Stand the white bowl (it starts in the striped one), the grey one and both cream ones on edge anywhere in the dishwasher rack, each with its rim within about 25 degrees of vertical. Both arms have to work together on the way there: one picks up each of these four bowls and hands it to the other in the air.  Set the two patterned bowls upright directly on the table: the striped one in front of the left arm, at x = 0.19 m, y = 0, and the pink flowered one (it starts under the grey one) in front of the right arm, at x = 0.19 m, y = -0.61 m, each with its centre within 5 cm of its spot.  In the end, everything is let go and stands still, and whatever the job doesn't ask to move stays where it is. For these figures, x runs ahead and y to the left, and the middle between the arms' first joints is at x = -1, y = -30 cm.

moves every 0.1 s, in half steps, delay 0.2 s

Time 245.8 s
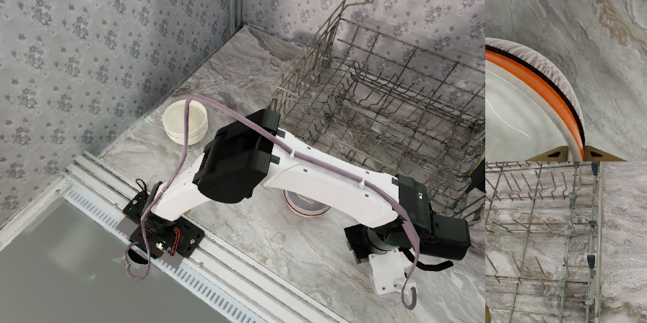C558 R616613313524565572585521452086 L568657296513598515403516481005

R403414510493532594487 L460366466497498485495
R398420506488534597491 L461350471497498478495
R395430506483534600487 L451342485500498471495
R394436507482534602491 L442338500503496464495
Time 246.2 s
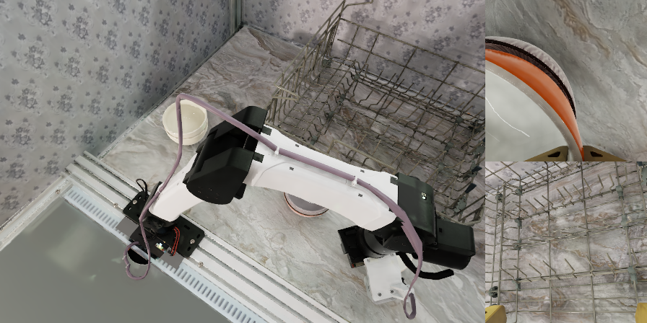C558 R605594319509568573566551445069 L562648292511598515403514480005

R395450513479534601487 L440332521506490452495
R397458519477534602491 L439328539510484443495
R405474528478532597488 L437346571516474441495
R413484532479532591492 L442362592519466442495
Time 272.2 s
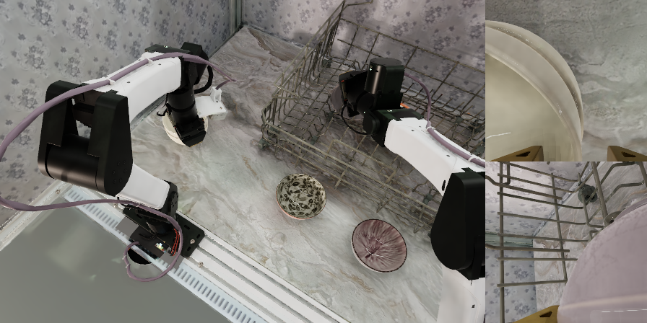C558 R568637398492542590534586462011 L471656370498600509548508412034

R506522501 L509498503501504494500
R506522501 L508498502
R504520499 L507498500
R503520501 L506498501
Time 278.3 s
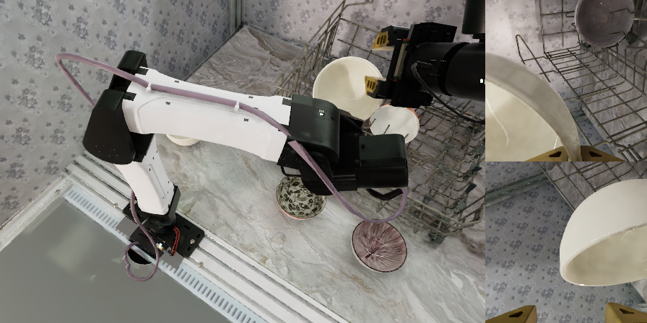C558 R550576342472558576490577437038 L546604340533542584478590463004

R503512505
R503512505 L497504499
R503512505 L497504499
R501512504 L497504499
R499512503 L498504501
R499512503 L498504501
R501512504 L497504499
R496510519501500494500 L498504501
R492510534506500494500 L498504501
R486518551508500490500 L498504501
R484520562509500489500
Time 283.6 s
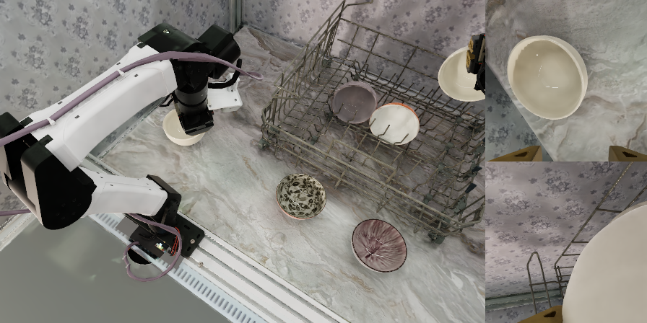C558 R617597377510543590520588456007 L476632364488595530537532413035

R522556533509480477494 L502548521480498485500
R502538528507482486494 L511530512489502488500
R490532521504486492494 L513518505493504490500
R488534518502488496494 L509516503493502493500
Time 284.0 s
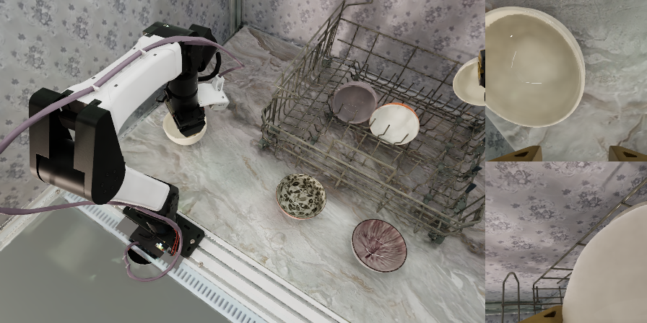C558 R628605381510538592532586461007 L470642368488599512547516413035

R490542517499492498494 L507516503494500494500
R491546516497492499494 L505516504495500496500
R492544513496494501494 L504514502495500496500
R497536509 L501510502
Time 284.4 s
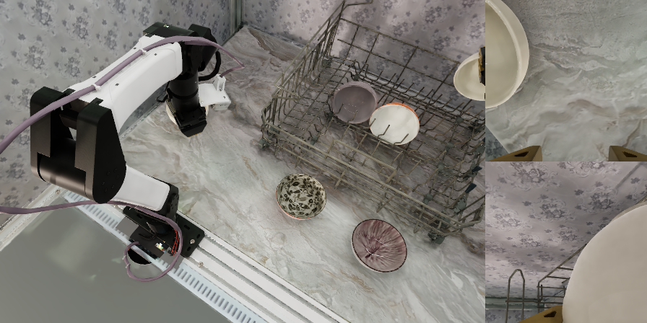C558 R628604382508534594537586466007 L472643369492599512545514412035

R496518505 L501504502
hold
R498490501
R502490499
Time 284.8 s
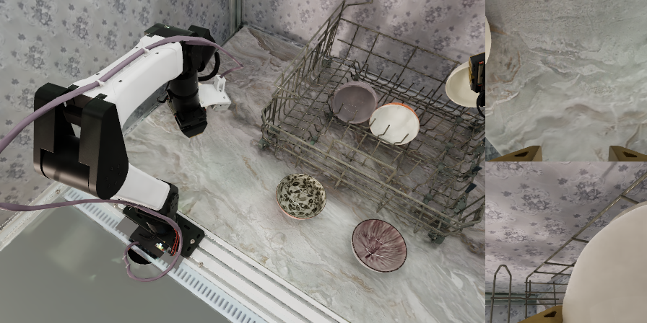C558 R627610383506537593537586464007 L472644369493599510546512412035

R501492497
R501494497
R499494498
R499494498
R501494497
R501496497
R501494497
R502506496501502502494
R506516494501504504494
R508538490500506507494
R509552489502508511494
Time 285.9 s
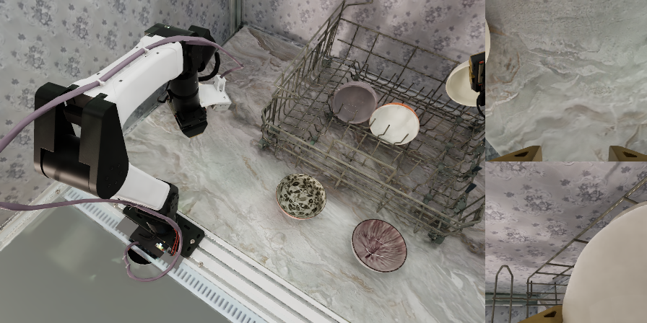C558 R628611384506536593537586464007 L472645369493599510545512412035

R509560489502508511494
R512560489506510508494
R512546492508508504494
R511542495508508502494
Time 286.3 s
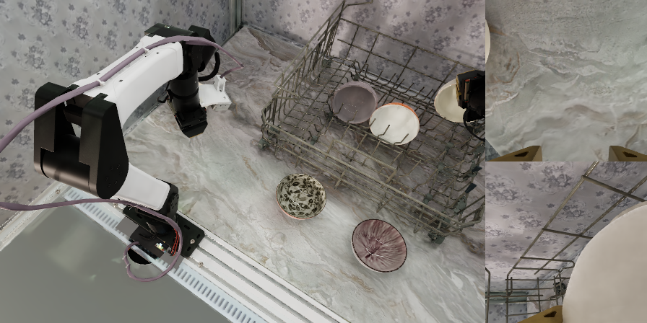C558 R627624382505540591533586460007 L472645369493599510545512412035

R513536501510506501494
R512544504507506500494
R513548505504506502494
R514556507502506503494
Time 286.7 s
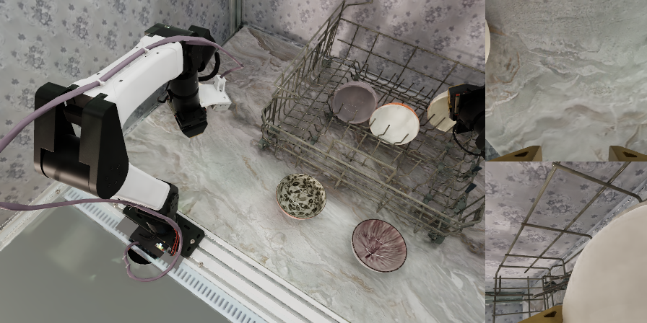C558 R626631381506538592533587462007 L472645369493599510545512412035

R513556505501506504494
R511554502498506504494
R513540501498506504515
R512528499499506503515
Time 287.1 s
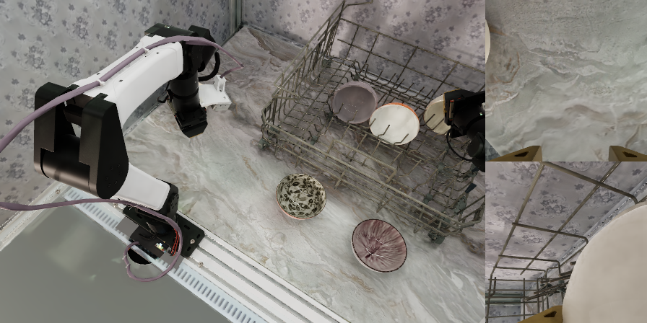C558 R627635381506536593533587464007 L472645369493599510545512412035

R512522499499506503512
R511530498496506505500
R511532498494506506500
R511532498494506506500
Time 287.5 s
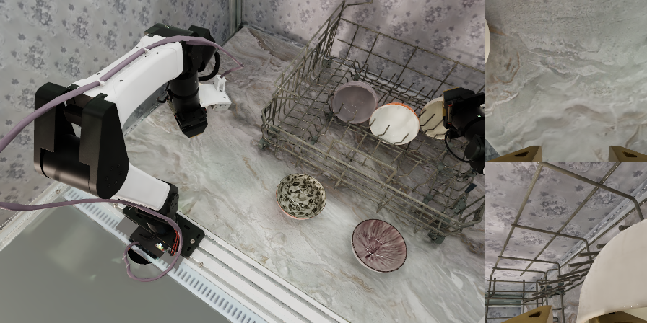C558 R627636382506534594534588466020 L472645369493599510545512412035

R508514487496504505500 L499494527501498504500
R505494475499502503500 L498488554498498508500
R501486456492502503500 L497488596500498507500
R495474438486500505500 L493486623504500507500
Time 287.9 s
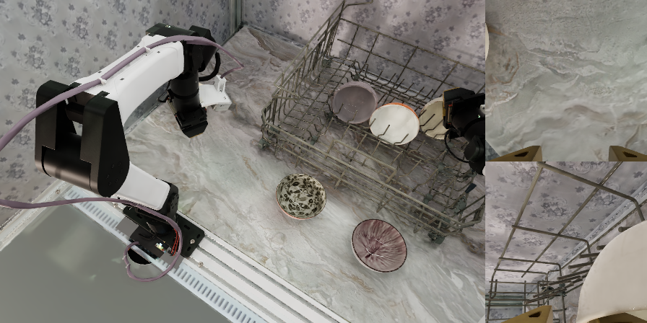C558 R627636382507533594533588467020 L472645370493599508546511412035

R493442422483504500500 L491498615507502500500
R491414415482506495500 L491508598508504494500
R464402404476506490500 L494504559508504494500
R443410394469506490500 L499496534507504496500
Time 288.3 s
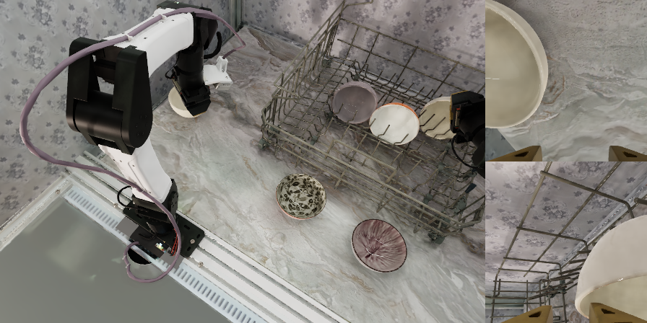C558 R628631376509533594533588466020 L472646387491599507547510412035

R423438371458508487507 L506490520507506496500
R405464359449506489507 L507488514507504496500
R396492346443504488508 L506490513505502497500
R400504338439502485500 L505490511504502495500
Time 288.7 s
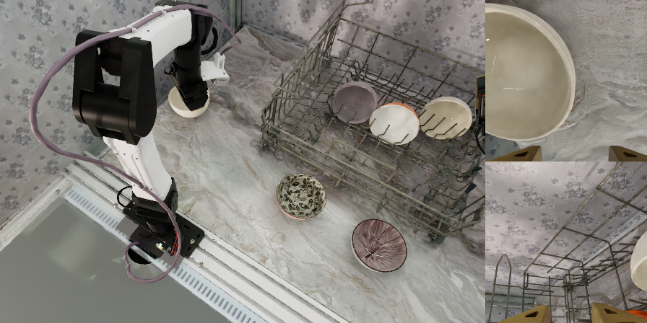C558 R622608363515533593538585464025 L471647391491599508546511412035

R403514331440498483506 L506490508
R404518326443494480500 L503494505
R411518326449488479505
R420518327453484476500
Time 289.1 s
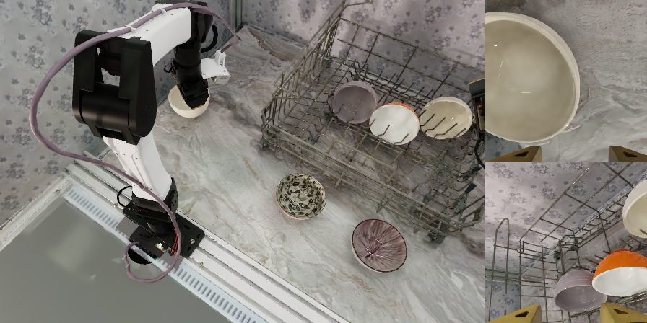C558 R605597344516544588546576454033 L471646392492599510545512412035

R439526348457486479500
R453534370461486481500
R476542407464492486500
R493544432469496490500
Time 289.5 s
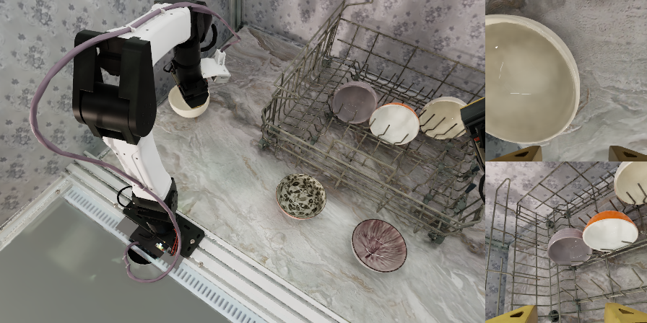C558 R592591326513549586556568453037 L472646392493599510545512412035

R500542450473500492500
R500536457477500494500
R499532460479500495500
R498530461479498495500
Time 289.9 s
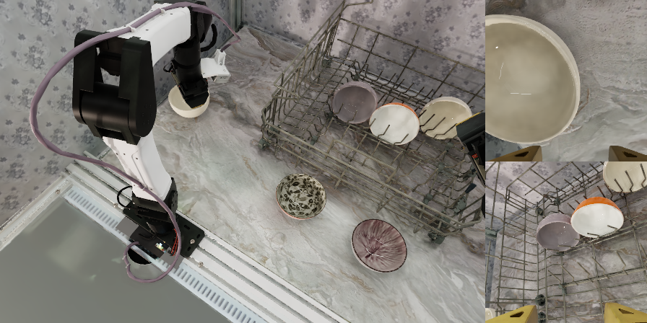C558 R590593320513554583560563450037 L472646392493599510546512412035

R497528463482498495500
R499524469484500498500
R500520476487500499500
R500520486490500499500
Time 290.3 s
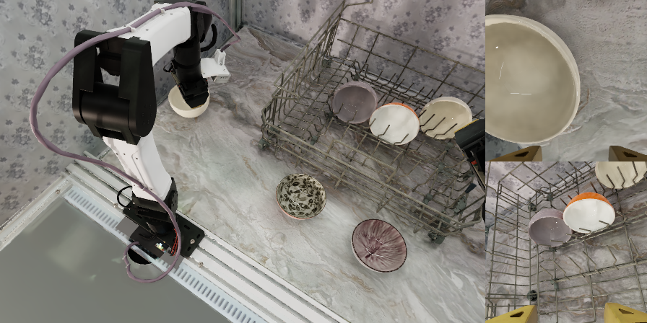C558 R589594317514557581561559448037 L472646392493599510546512412035

R500514493493500500500
R501508497
R500504500
hold
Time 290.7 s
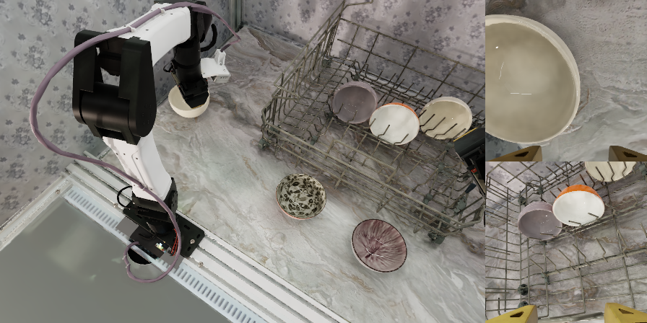C558 R590596315514560578562557445037 L472646392493599510546512412035

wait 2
L499522496497500502500
L499546491494500502500
L499572491491500501500
L499594491489500502500
L498596494491500501500
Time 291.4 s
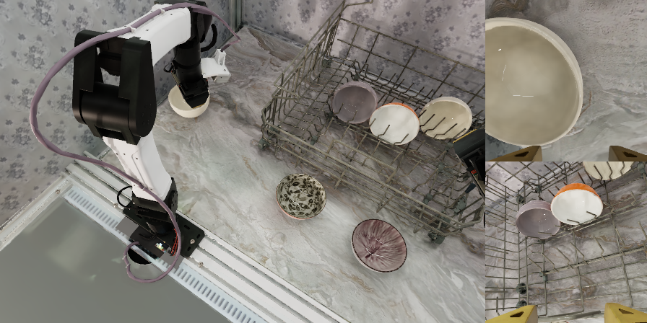C558 R590597314514561578562556445037 L472646393493599511546512412035

L499586498
L500568500
L499554498
L499540496
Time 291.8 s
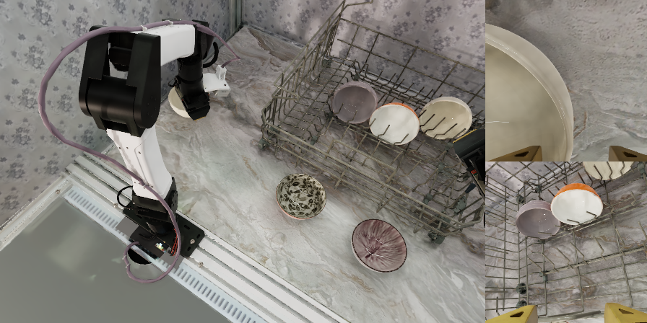C558 R590597314514561578562556445037 L471659393492599507546510412035

L498530489
L499526484493500500464
L497526481491500501464
L497526478491500501484
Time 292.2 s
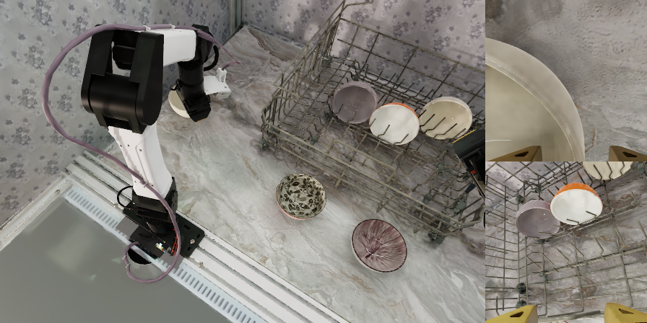C558 R590597314514561578562556445037 L472662395493599510546512412026

L495524479491500504495
L494524477491500504495
L494522477489500502495
R487488509499502510500 L494492477491500504495
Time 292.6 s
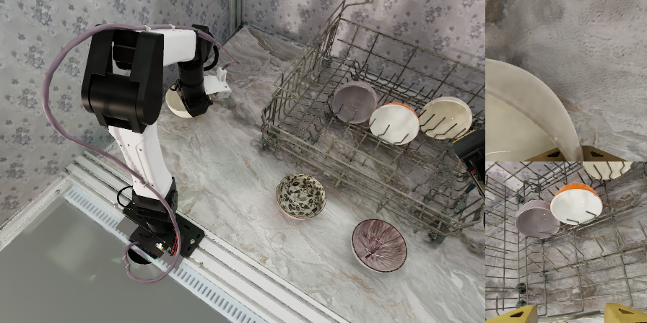C558 R590597314514561578562556445037 L472662395494599510546512412006

R472476516498504518500 L493464476491500504495
R451452528496506534500 L494426477496504508495
R438434530494508545500 L494390480499506513495
R425426529490512557500 L505350489517512518495
R413430525484514566500 L509322489529518521495
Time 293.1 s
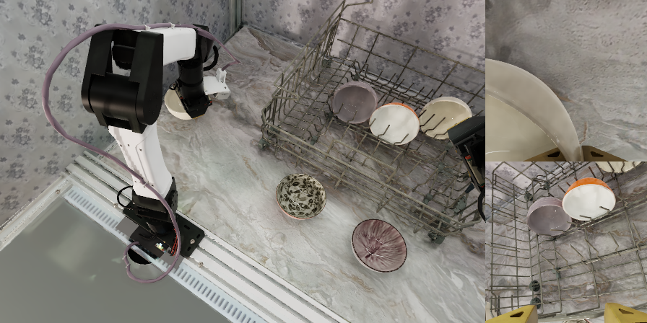C558 R585592319510561578556561445037 L471660393493600505546508412006

R405444528480514574500 L523312473541526525495
R403458527476514579500 L525312462548528528495
R410482527475516574500 L535320448556530525495
R412494530476514572500 L540326444562532524495
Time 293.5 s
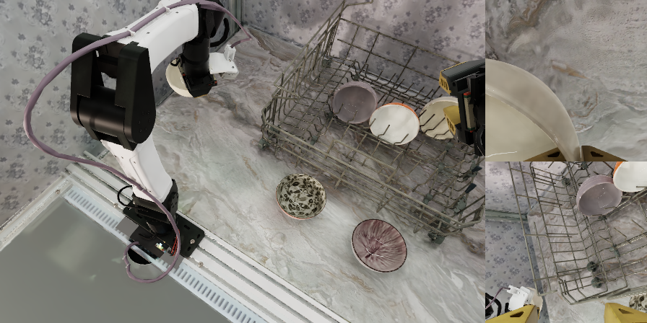C558 R573577328496561579533576444037 L477637392489597521535523409006

R426508526478512561500 L552336441568534515495
R439512527484512552500 L558342439570534508495
R460512512487508535500 L574358438571534498495
R473502503491504523500 L587368439571534488495
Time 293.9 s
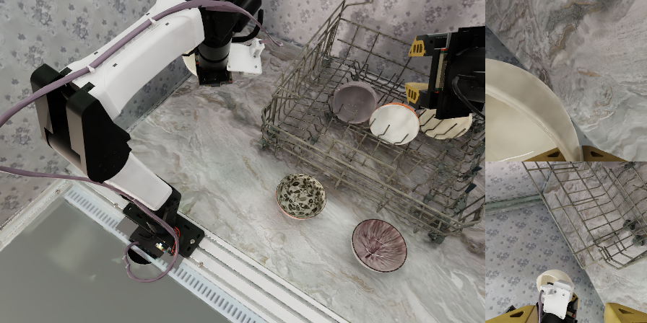C558 R561574336482562576505578437037 L490616381491588547508547412006

R484498501496500515500 L597388437568532483495
R487498502497498509500 L606398438564528476495
R487500499497498507500 L618414439559522473495
R488500501497498507500 L631428441553520471495
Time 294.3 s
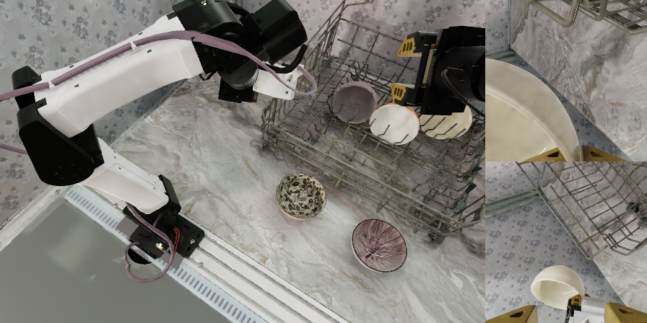C558 R558575337479563575495576435037 L505605367507576565483565425006

R490500499 L642452438548516475495
R492500498 L646464433544514473495
R495502496 L637472434541510472495
R498502497 L628474436539508472495
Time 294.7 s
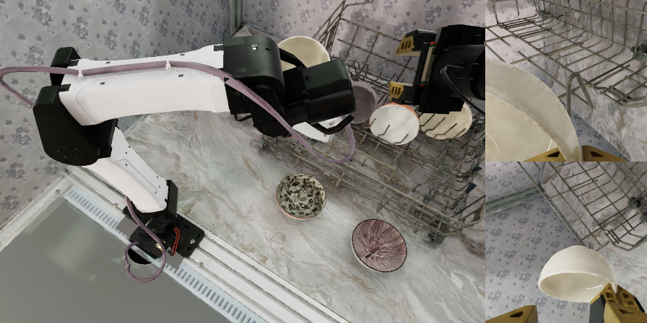C558 R557575337477562575493575435037 L526604351523564573466576444006

R499504496 L603470450534504472495
R501502497 L584466460529500471495
R501504497 L551450483523496470495
L529436497519492468495
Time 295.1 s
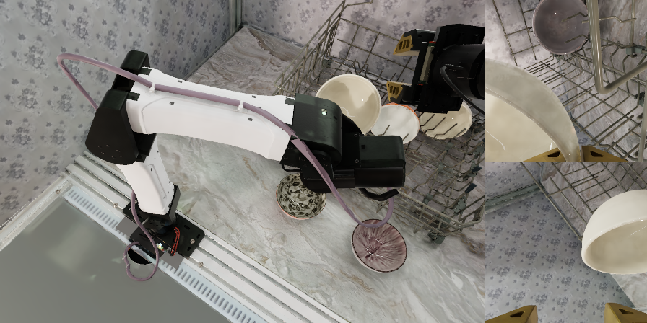C558 R557574337476562574492575435037 L545612338531556576456580459006

R502504499 L514430507516490467495
L512430507516490470495
L511434505514490471495
L511436505514492471495
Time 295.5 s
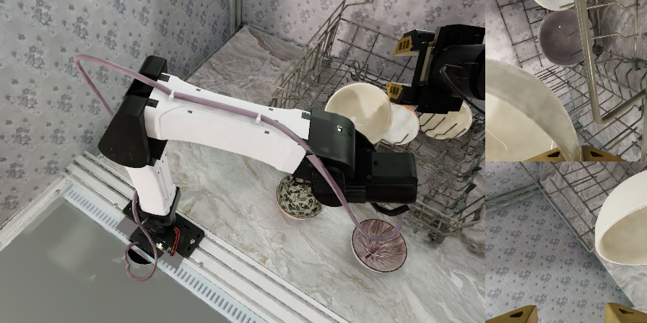C558 R557574337476563574492575434037 L550614335533553578456582463006

L506448506515492476495
L500464507513494484495
L497472509509494489495
L496478508507496493495
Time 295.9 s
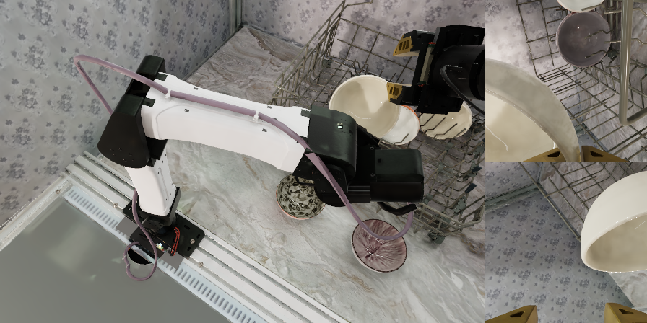C558 R557575337476563574492575434037 L552609334536548580464586465006

L496484505504498495495
L497488502
L497492502
L497494499
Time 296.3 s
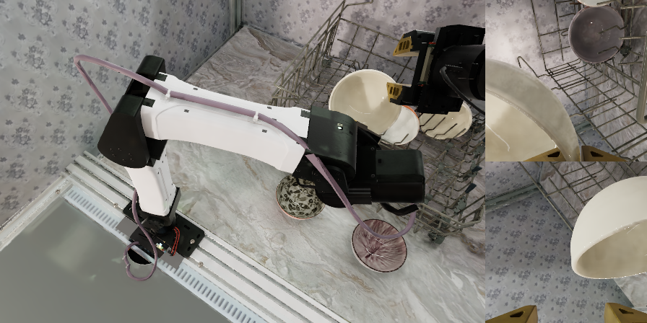C558 R557575337476563574492575434037 L552607335536543583467589468006

L497496499
hold
hold
hold
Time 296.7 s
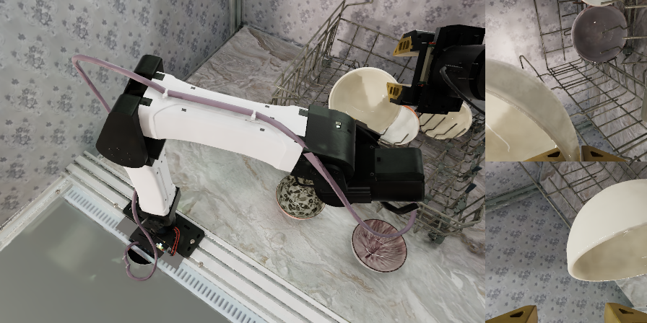C558 R557575337476563574492575434037 L552606335536543583468589468006

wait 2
R499520513498502494500
R495538525496504491500
R489548544499502488500
R484542562507502488500
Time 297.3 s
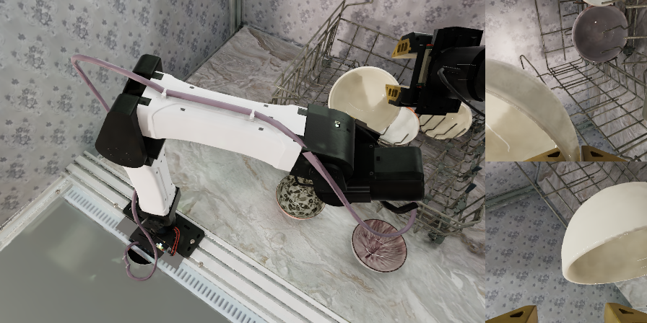C558 R556577337476565573493573432037 L552605335537543583469589467006

R484534573510502491500
R485526575513502491500
R495520568514502493500
R501522562512504492500
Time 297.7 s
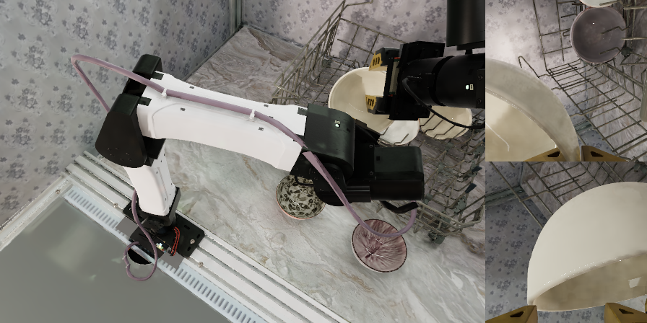C558 R553585341477568569496570429037 L552606335537544582469589467006

R505506543510502493500
R506496530510502493500
R508490523511502495500
R509486520511502495500
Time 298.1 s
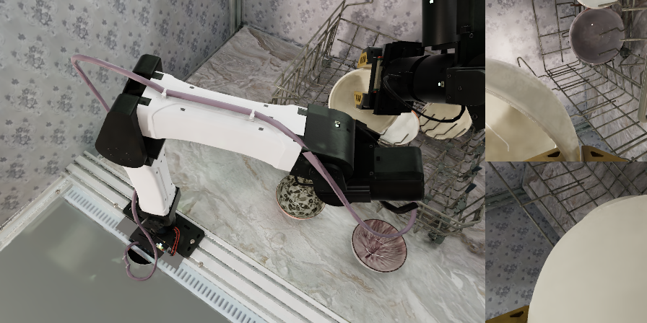C558 R551590347478568570497572430037 L552606335537544582468589466006

R508488519509504496500
R510488518509504496500
R508490516508502494463
R506492513507502496463
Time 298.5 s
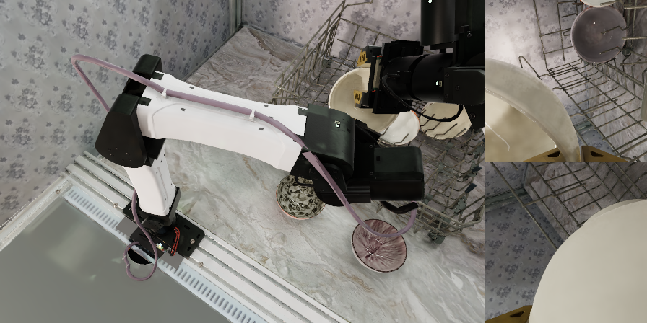C558 R551589348479567571497572431037 L552606335537543582468589467006

R503502505501500497484
R504508499498500497491 L493502504502500506495
R504508499498500497491 L493502504502500506495
R503508498498500497491 L493502504502500506495
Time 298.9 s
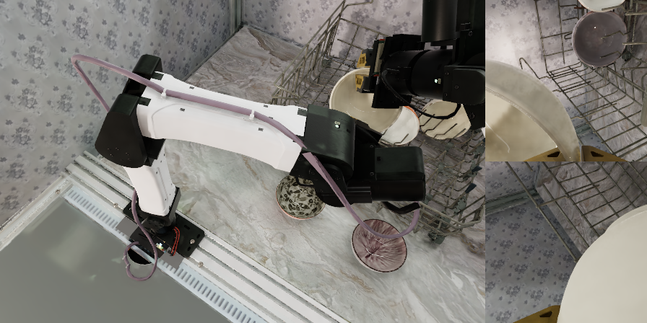C558 R551587350479564574497576435010 L553605335538543582470589466006

R503508498 L493502504502500506519
R503508498 L495502503502500506519
R503506498 L494502502501500504515
R498492497 L499512496496502505500
R499490496 L502510496
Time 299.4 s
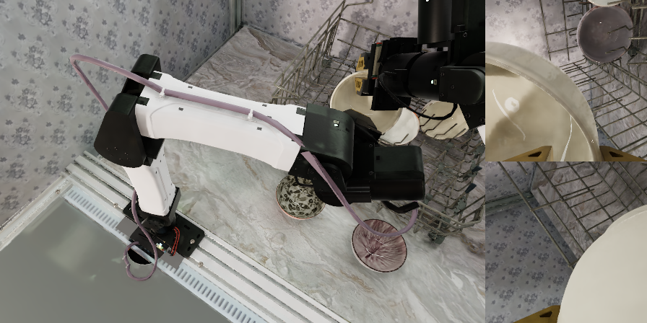C558 R552589351481565573499575433010 L552604335537541583470590469023

R499488496 L502510496
R501490497 L502510496
R498490497 L493506486496500505500
R498490497 L482502476497500509500
R498490497 L479502454491504511500
R501490497 L481508433483506511500
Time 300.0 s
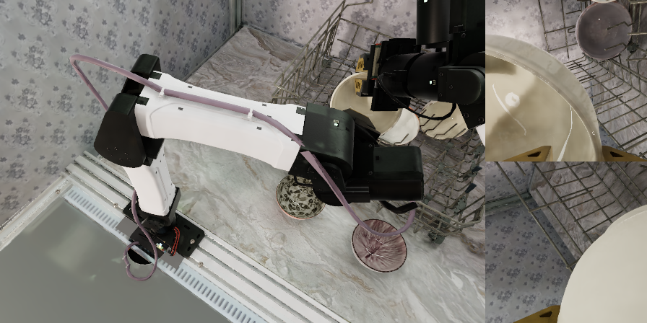C558 R552590351481566573499574433011 L551604335536542583467589469024

R528478503509500496491 L492526416475512520500
R555464506518500490491 L500548406467514530500
R589466517527498482491 L517582400458522545505
R610460527535496477491 L531604392452528554505
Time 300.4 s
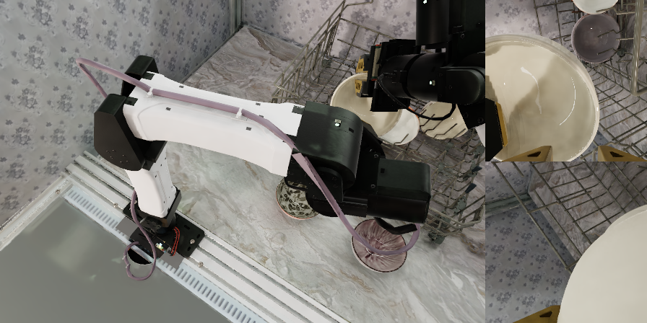C558 R553591351482567572499573432011 L549599326540548578464586465024

R623458535541492472491 L548628395446530556506
R628458544546490469491 L560642397441532556500
R628472546544490465491 L563658400439534556505
R628482546540488463491 L562664403438536554500
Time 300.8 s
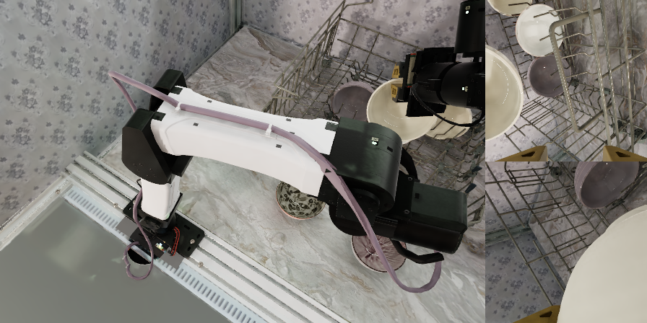C558 R574596354493566575504575435011 L555609312538570560444570455030

R621498547539486462491 L555660417440534547505
R616508547536484461491 L556650421440534540500
R604512543535480459491 L548626432445530530500
R595506544535478459491 L543606442450526522500
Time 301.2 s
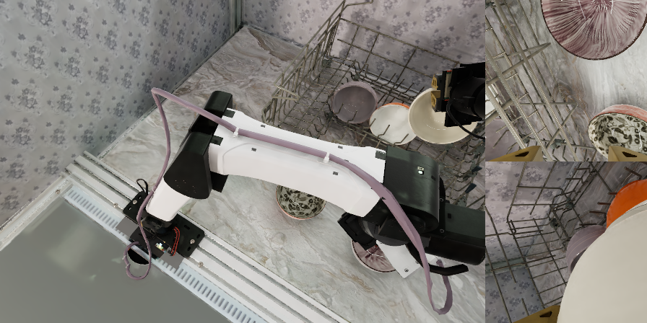C558 R597606358504562579515577438011 L562630301524590536422540451036

R572496546536476464491 L532574454461520514500
R553496546532476469491 L521554464472514509500
R525488544528478477491 L514542471481508508500
R506476537522482483491 L512540478486506507500
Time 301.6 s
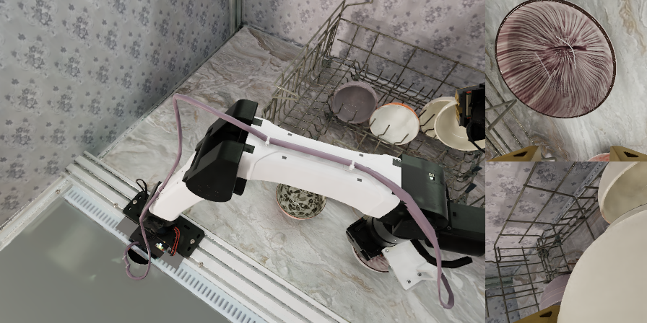C558 R614614359509556582528578444011 L566641296517597518415524454037

R497468531520486487491 L509540482488504508500
R496466527519488489491 L510538483490502507500
R496468527518488490491 L508534487492500506500
R497472524516490492491 L507520493492500503500
